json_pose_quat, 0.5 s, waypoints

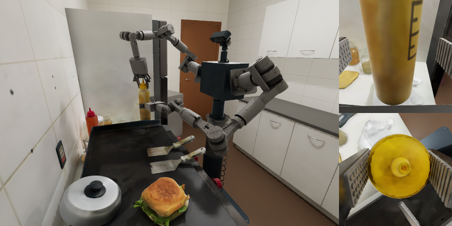R 444 -193 440, -21 -31 -93, -83 55 0, 52. L 435 -127 333, 10 -98 -17, -100 -10 0, 79. Camera 660 927 657, -32 -88 -34, -94 34 0
{"right": {"position": [0.444, -0.193, 0.440], "rotation": [0.167, 0.465, -0.865, 0.088], "gripper": 0.052}, "left": {"position": [0.435, -0.127, 0.333], "rotation": [0.434, 0.567, -0.513, 0.476], "gripper": 0.079}}

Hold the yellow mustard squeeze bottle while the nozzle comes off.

{"right": {"position": [0.444, -0.193, 0.441], "rotation": [0.165, 0.465, -0.865, 0.087], "gripper": 0.042}, "left": {"position": [0.442, -0.167, 0.324], "rotation": [0.432, 0.566, -0.514, 0.478], "gripper": 0.080}}
